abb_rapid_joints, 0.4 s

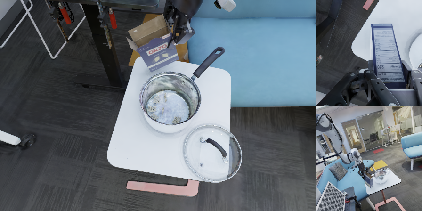R joints 48 32 0 -125 -25 144 132, 366 340 149, 8 -30 -95, 90 44 -7, 44. Camera 817 361 591, -45 -5 -89, -11 99 0
MoveAbsJ [48.1,31.7,-0.5,-125.0,-25.0,143.6,131.9], vmax, fine, tool0;
g_MoveTo 43.5;

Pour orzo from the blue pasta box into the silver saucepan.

MoveAbsJ [61.6,42.4,-7.8,-114.8,-34.1,134.2,146.5], vmax, fine, tool0;
g_MoveTo 2.8;
